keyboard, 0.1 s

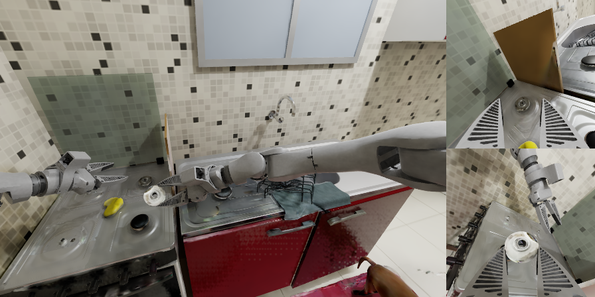R -209 444 453, -90 43 10, -17 -54 82, 60. L -416 433 567, 31 47 83, 78 37 -50, 77. Base. Camera 616, 0 50 87, 100 0 0

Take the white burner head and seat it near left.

R> x12 L> d26 r7 s24 i1 e7 j4
